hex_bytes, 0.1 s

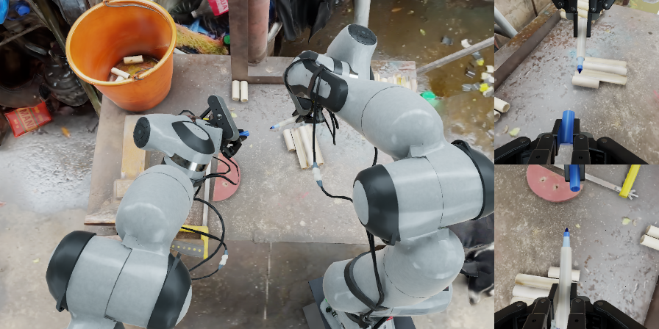R 141 1228 563, -31 94 -12, -37 -1 93, 18. L -19 1240 510, 61 74 29, 41 2 -91, 17. Camera 1372, 0 95 32, 100 0 0

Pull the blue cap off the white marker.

800800800800800800FF57FC7F5803800800800FF4
